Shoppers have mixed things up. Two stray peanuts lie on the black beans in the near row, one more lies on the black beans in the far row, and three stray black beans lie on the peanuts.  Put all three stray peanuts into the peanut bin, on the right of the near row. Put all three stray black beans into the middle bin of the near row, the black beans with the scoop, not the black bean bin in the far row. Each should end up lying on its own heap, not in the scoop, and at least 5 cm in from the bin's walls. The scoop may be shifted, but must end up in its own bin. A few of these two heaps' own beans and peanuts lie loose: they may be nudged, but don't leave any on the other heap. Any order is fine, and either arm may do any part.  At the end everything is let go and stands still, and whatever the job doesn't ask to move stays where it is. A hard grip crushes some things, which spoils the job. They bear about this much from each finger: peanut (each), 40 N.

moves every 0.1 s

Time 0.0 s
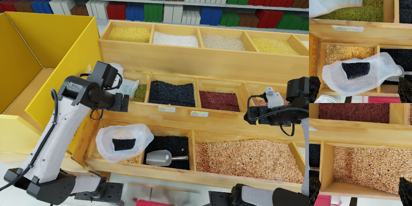C551 R608627334501589545600501495094 L460623347507586550600497491094

R500500505501504500460
R500499509503508499460
R490501520505511499460
R479502530507513499471
R460505540510511500481
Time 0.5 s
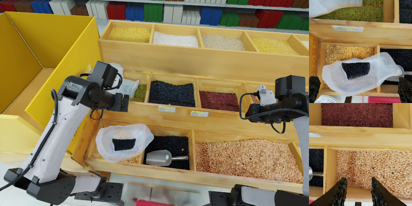C551 R601628339503588548600501491029 L460623347507586550600497491094

R449508548512511500495
R440513551511509500500
R436514552511508500500
R436515550511507499500
R436516547511506498500
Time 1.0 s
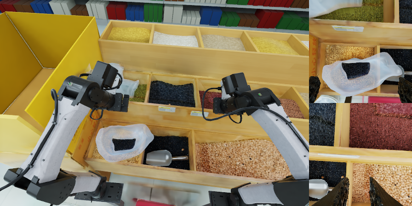C551 R572637355503585552600500494027 L460623347507586550600497491094

R436517545509505498500
R436514544509504498500
R440506542509504499500
R444501537508503499500
R455497531507503500500
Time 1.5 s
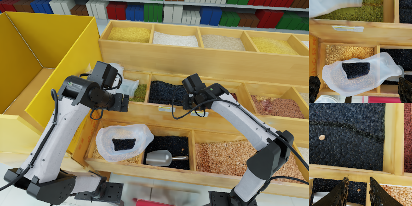C551 R545648369504584554600496498027 L460623347507586550600497491094

R464498526506502500500
R477498519505502499500
R485498514504502499500
R492495509504502499500
R497494506504502499500
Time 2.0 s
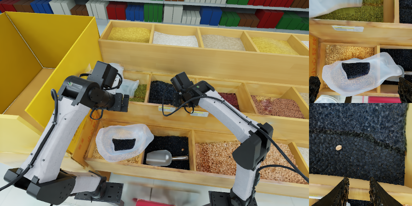C551 R537650374503583555600497499027 L460623347507586550600497491094

R499493505504503499500
R499493505503503499500
R499493505503503499500
R499494505503502499500
R501497502
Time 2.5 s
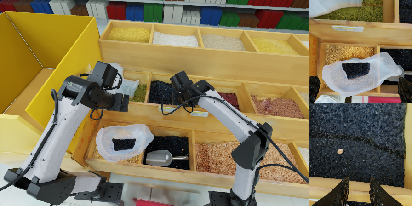C551 R536648376504582557600497498027 L460623347507586550600497491094

hold
hold
hold
hold
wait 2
R499501492495494499500
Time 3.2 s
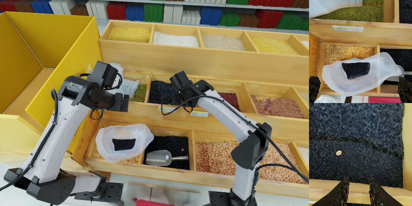C551 R537648376506581558600496497027 L460623347507586550600497491094

R499500486491489497500
R497494481488479498500
R496490477485471499500
R500488485486464502500
R506485494487459505500
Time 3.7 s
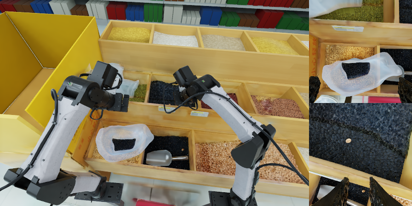C551 R536642372493587549598496521027 L460623347507586550600497491094

R509490507490458507500
R505496513493457509500
R493510512496454510500
R485518510498451512500
R479521507500449514500
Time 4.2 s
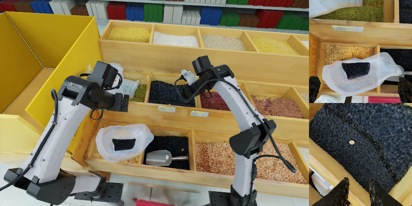C551 R541643380467588534579506561027 L460623347507586550600497491094

R476519508504449516500
R476519506506452517500
R477519503508454518500
R478519503508459518500
R479518504509463518500
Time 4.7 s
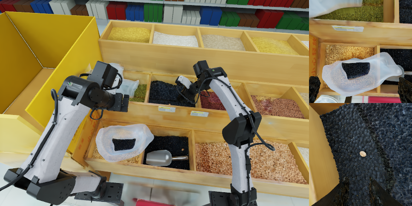C551 R535656386443581515540511591027 L460623347507586550600497491094

R481517504508469517500
R482516503507474515500
R483515505506480514500
R485514506505485512500
R485516506502490510500
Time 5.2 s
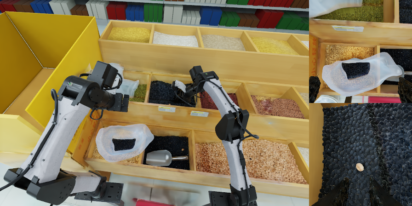C551 R530666390434575506517507598027 L460623347507586550600497491094

R484516506501495508500
R485511503500496507500
R488508499499496507500
R489507496498496507500
R490506496498496507500
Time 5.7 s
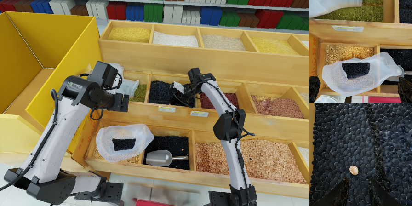C551 R529670392434575506516506599027 L460623347507586550600497491094

R491504496498497507500
R492502496498497507500
R492502495497497507500
R492499496498497507500
R493499496498497506500
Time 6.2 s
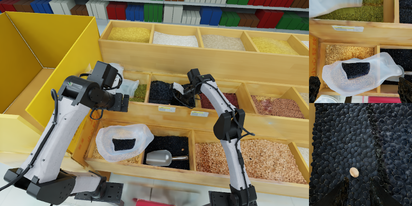C551 R528671391432573505515507599027 L460623347507586550600497491094

R495500496498498505500
R496500497499498503500
R498501498
R499497500
hold
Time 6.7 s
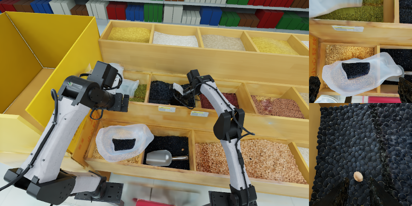C551 R527671390429571502513510599027 L460623347507586550600497491094

hold
hold
hold
hold
hold
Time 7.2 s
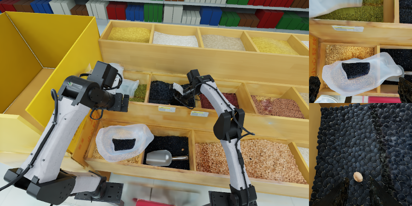C551 R527671391429570503513509599027 L460623347507586550600497491094

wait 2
R501502499
R501502499
R501502500
R501502500
hold
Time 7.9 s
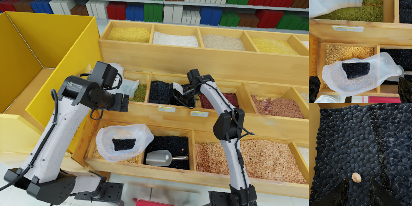C551 R527671391429570503513508599027 L460623347507586550600497491094

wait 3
R497503502501501500500
R494505505503501501500
R492509502
R491510500501501500500
R493503500
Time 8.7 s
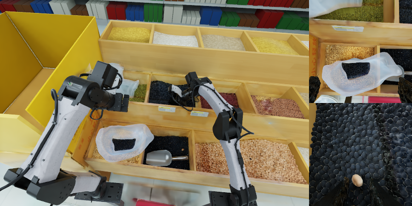C551 R525675390429571502512510599026 L460623347507586550600497491094

R494500499502501500500
R494501498
R495501498500501500500
R495501498
R495501498
